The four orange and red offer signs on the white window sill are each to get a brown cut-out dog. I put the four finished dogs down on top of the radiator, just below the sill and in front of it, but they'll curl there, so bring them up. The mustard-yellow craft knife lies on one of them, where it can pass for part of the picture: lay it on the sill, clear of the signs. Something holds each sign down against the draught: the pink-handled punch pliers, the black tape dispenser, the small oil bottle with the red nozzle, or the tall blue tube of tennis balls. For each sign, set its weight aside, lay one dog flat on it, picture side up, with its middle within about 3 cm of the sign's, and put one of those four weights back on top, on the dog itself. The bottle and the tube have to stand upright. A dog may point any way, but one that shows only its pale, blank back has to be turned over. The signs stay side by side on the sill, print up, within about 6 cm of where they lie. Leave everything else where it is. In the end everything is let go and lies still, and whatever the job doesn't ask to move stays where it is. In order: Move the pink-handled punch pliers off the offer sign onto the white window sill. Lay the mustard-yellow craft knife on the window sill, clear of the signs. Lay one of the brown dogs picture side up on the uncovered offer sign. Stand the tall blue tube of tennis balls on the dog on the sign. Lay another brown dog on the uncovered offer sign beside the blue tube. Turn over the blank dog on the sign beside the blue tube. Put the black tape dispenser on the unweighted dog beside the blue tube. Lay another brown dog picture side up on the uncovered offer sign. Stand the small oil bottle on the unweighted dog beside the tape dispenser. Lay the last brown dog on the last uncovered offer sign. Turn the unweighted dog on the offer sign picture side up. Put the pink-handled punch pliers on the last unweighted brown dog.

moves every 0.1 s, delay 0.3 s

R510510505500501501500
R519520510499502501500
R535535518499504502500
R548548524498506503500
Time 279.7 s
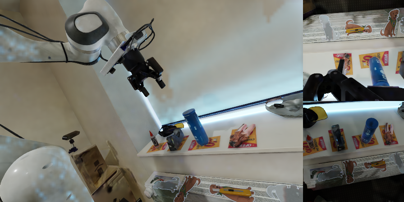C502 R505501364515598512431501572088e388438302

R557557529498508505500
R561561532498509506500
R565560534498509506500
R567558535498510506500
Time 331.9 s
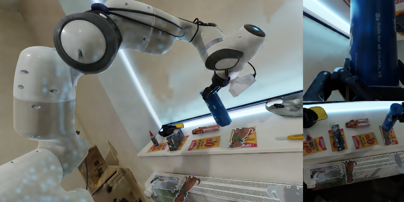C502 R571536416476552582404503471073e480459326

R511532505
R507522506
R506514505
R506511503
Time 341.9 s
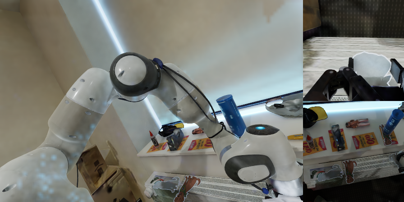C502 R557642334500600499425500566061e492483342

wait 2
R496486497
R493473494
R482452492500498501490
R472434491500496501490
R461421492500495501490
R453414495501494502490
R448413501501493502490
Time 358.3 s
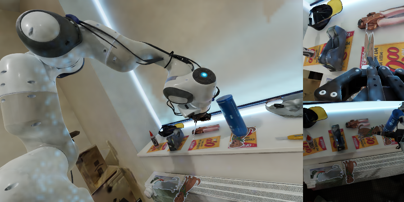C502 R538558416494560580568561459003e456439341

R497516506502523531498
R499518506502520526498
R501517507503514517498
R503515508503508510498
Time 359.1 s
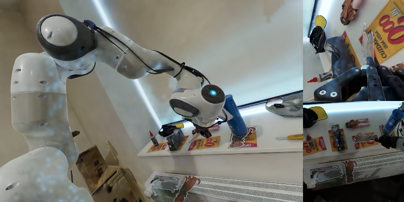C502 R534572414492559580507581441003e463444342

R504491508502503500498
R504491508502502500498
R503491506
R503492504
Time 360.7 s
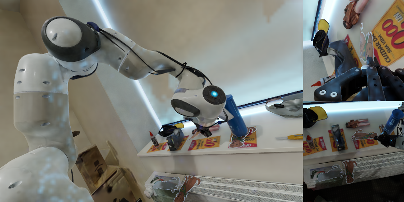C502 R536571417493557582505582443003e464445344

hold
hold
hold
hold
hold
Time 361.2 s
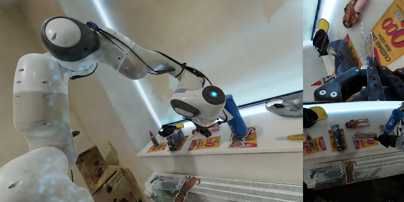C502 R536571417493558582505582443003e463445344

R500501500500500500540
R500501500500500500540
R500501500500500500540
R501500500500500500534
R501500500500500500521
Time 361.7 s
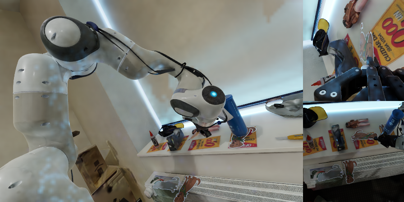C502 R536571417493558581505582443016e463445344

R501500500500500500508
hold
hold
hold
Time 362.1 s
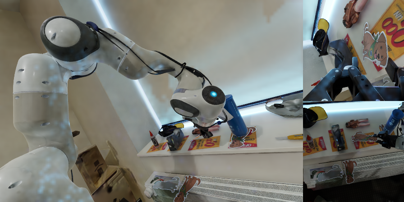C502 R536571417493558581505582443050e463445344

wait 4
R500512498
R500523497
R501536494
R502546492
R503551490
R506551490
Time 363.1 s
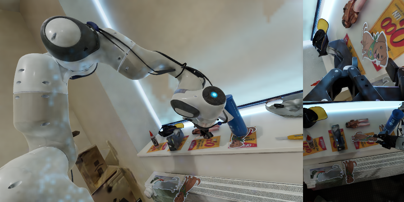C502 R535573416493558581504582442050e465446344

R509543487
R511535484
R511523479
R510514476
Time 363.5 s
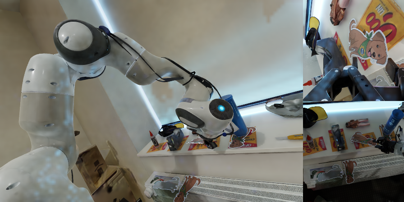C502 R534584412492558581503582443050e470450344

R508508483
R505506490
R502506496
R500507499500497498500
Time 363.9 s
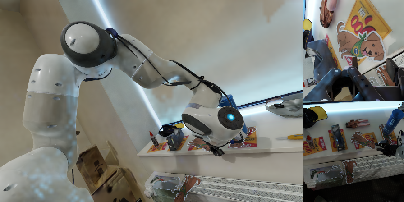C502 R536589406493558581503582442050e473454343

R500507500500497498500
R500507500
R500507500
R500506500
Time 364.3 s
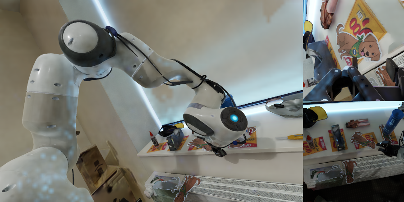C502 R537589405494557582504582443050e474454342

R500504500
hold
hold
hold
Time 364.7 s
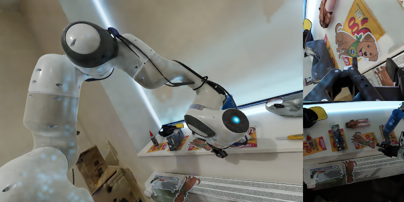C502 R537591405493557582505582443050e475455342

hold
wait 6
R498485501500498500530
R496471502501496498530
R491465507504486493529
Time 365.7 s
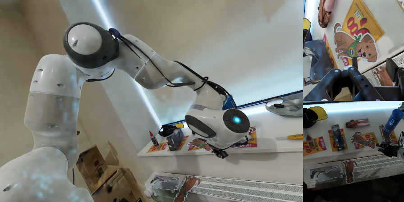C502 R537591405493557582505582443050e475455342

R486462512507478489517
R481468515509471485500
R480476516510467482500
R481482517511466481500
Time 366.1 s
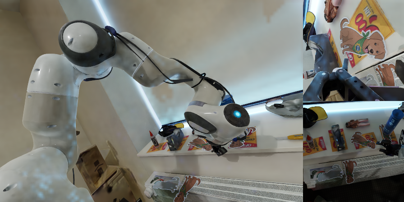C502 R535585406487556582513583446078e473453342

R482484519511465481500
R483486521511465481500
R484488523512464481500
R485490525512464481500
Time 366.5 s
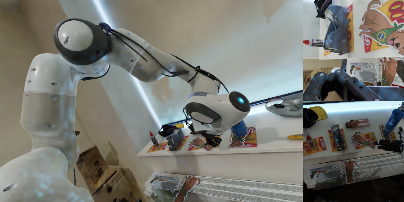C502 R528577410468551580543583464080e472452342

R485491525512464481500
R487492526513464481500
R488492526513463482500
R489493527513463482500
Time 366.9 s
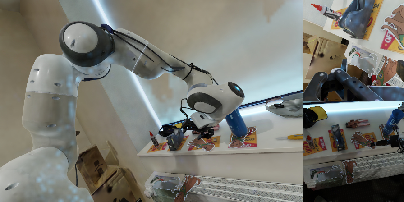C502 R521571415449551569567574494080e472453344

R491494528513463482500
R492495529513464482500
R493496530513464482500
R494496531513463482500
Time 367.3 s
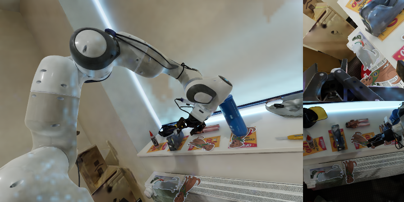C502 R515567421435555552575560530080e473454348

R494497531513463482500
R495497533514463483500
R495498533514463483500
R497499534514463483500
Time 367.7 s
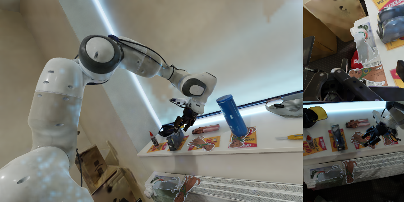C502 R511565427430564532566541563080e472456354

R497500535513463483500
R499501536513463483500
R500502538514463483500
R501503540514463483500
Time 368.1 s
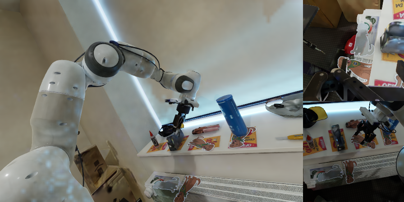C502 R508564435434574512542522588080e470457360

R501504541514463483500
R501505542514463483500
R501505542514463483500
R501504542514463483500
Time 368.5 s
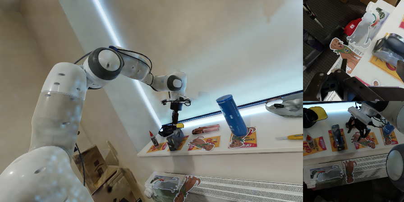C502 R506563444449586496502506600080e465457366

R500503541514462483500
R499502540514462483500
R497502539514462483500
R495505536513463483500
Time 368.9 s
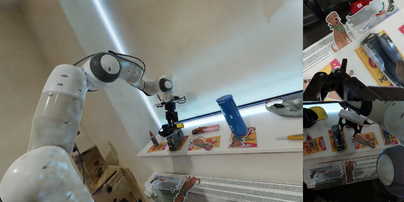C502 R507564453466593490469499595080e462457371

R493507533513463483500
R492512526511469486500
R492516520509474489500
R493512512506483494500
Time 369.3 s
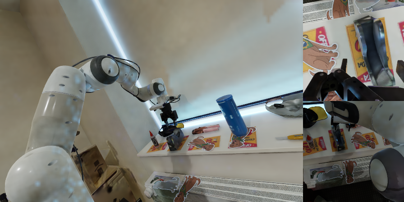C502 R507566465487599492435498576080e458456374

R495505507504490497500
R496500505503495499500
R497497505503497499500
R497497505503498499500
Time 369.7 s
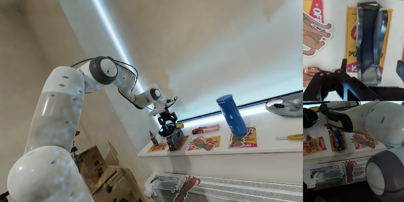C502 R506572470499600497419501558080e456456375

R497497505503498500500
R496497503503498500500
R496498502
R496498500
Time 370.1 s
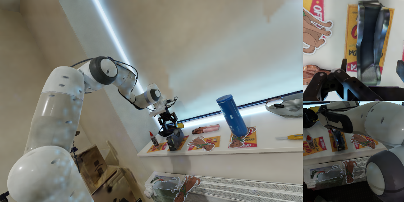C502 R506571471500600498418501557080e456456375

R498499499
hold
hold
hold
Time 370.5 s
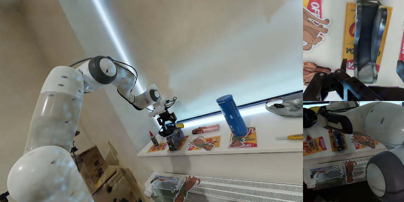C502 R505571472501600500417501555080e456455374

hold
hold
hold
hold
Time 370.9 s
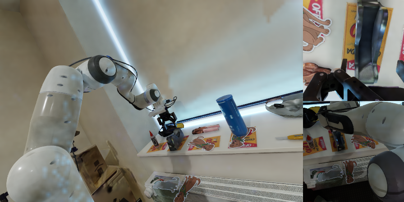C502 R506571471500600500417500556080e456455374

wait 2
R499512501
R499524501
R499537501
R501545501499501500500
R503547502
R505546503
R505538504
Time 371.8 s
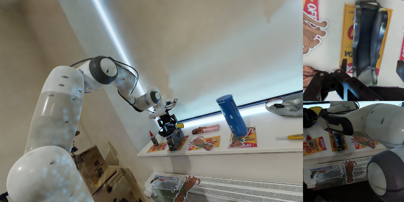C502 R504576471499600500417499555080e457456375

R506530504
R507522505499501497500
R508518505499501497500
R508513505499500497500
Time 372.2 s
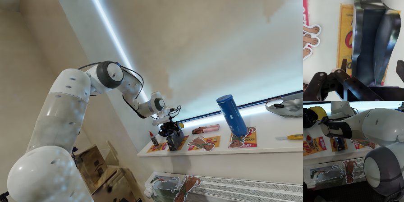C502 R503588470497600501417497556080e460461378

R508509505498500497500
R508507505498500497500
R508505505498500496500
R508505504498500497500
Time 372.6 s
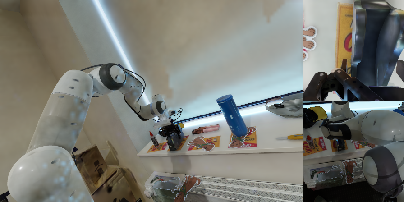C502 R503592470497600501417497556080e461463379

R507506504498500497500
R506506503498501497500
R504505502
R502503501
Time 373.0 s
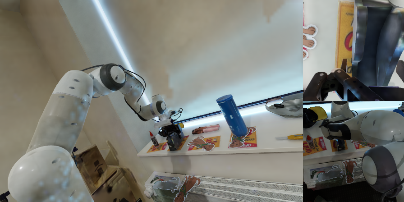C502 R504592471498600501417498556080e461464380

hold
R500498498
R500497497
R499497497
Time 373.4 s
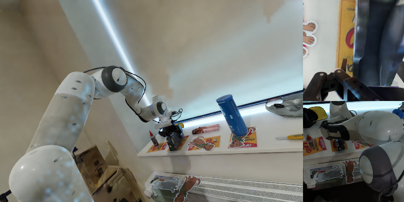C502 R505594472500600500417500556080e461466381

R499498498
R499498498
R499498498
R499498498
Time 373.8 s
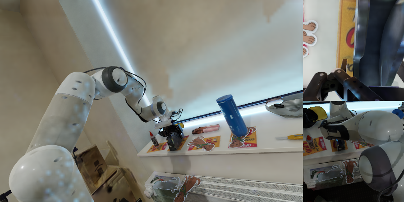C502 R505594472500600499417501556080e461466381

R499498498
R499498498500500500460
R499498498500500500460
R499498498500500500460
R499498498500500500460
R498499499500500501460
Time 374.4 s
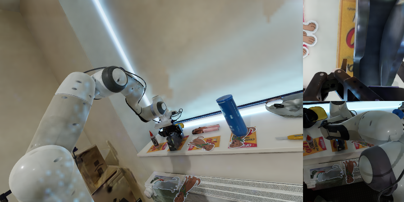C502 R505594472500600499417501556071e461466381

R498499499500500501460
R498499499500500501460
R498499499
R498499499
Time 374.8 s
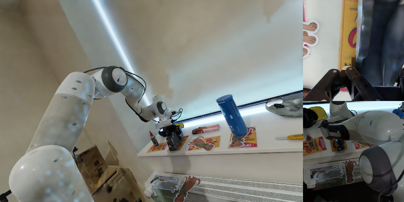C502 R506594472500600499417501556054e461466381

R498499499
R498499499
R499485498500499501490
R500472497500498500490
R508461490501490500490
R516453485502482500490
R523455478502476500490
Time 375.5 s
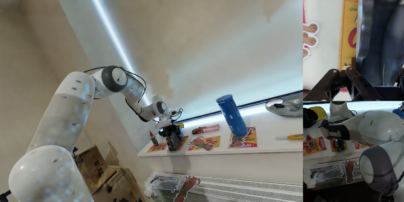C502 R505594471500600498418501557054e461465380

R526462474502474500490
R527472472503474500490
R527480472503473500490
R527486472503473500490
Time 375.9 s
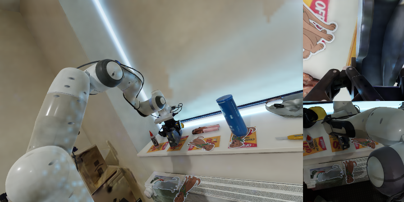C502 R509584465499600497409500542054e461459375

R528488473503473499490
R530489473503473499490
R531489474503473498490
R532489474503472498490
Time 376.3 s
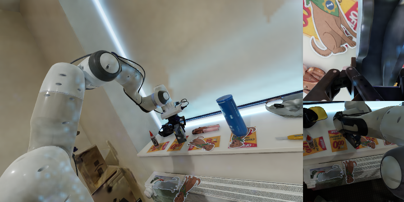C502 R516580454498600497401499517054e463455367

R534490474504472497490
R533496476504474497490
R531502479504476497490
R524502490503483496490
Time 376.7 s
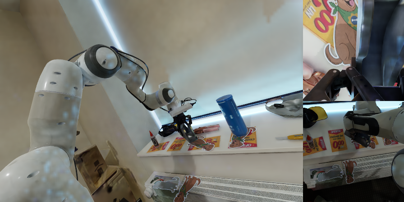C502 R524580442496600497401496486054e465453361

R517509500503489496490
R512513510503494496490
R510514514504496497490
R511514515504497497490
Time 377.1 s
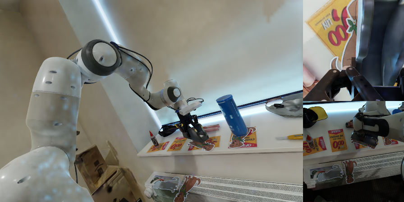C502 R530582433497600497405496470054e468453357

R513512514504497497490
R515510514503497496490
R516509513503498496490
R516508513503498496490
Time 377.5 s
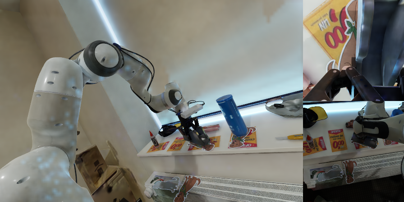C502 R529586433496600497405496468054e469455357

R517508513503498496490
R517506513503498496490
R517506513503498496490
R517507514503498496490
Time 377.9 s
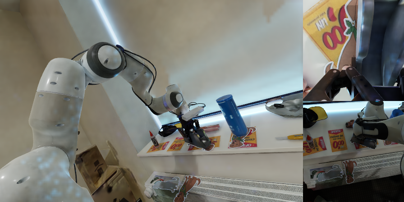C502 R528589433496600497406495467054e470456358

R517506514503498496490
R516504514503498496490
R517501514502498496490
R517500514502498495490
